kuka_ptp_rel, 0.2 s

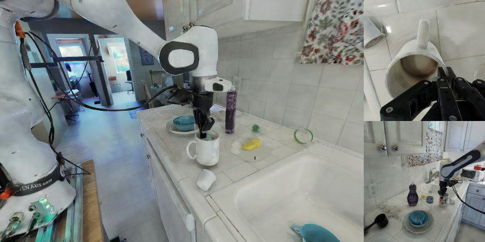R joints -15 9 -6 -119 2 128 -7, 532 -200 105, 0 1 -100, 25 97 1, 7. Camera 217 -602 377, 46 80 -38, 85 -52 -7

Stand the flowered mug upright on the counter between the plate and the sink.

PTP_REL {A1 1.16, A2 -2.84, A3 1.12, A4 -3.33, A5 -0.44, A6 0.67, A7 -0.57}
GRIP(0.0)
